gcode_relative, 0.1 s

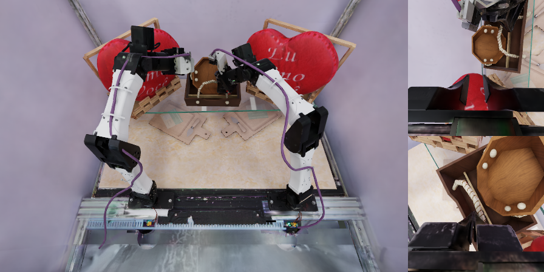R 442 6 245, 36 67 -64, 87 -48 -2, 0. L 452 156 387, 57 -67 -48, -64 1 -77, 34. Camera -135 38 863, 48 4 -88, 2 -100 -4

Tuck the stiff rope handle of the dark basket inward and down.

T1 G91 G1 X3.9 Y0.1 Z-5.1
T2 G91 G1 X0.0 Y0.0 Z0.0 A0.0 B0.0 C0.0 S34.2
